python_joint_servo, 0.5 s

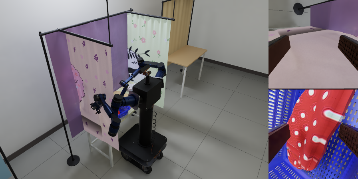R joints -5 82 -79 71 42 89, 362 96 58, 22 48 -85, 13 -88 -46, 74. L joints -11 -57 -153 86 -62 64, 331 450 260, 58 -1 -82, 82 2 58, 75. Camera -1039 1511 1625, 51 -66 -55, -79 -61 0
right.servo_j([-0.088, 1.432, -1.374, 1.248, 0.728, 1.552])
right.gripper.move(0.074)
left.servo_j([-0.189, -1.001, -2.668, 1.506, -1.082, 1.119])
left.gripper.move(0.075)

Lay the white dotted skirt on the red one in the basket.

right.servo_j([0.201, 1.194, -1.543, 1.377, 0.997, 1.759])
right.gripper.move(0.075)
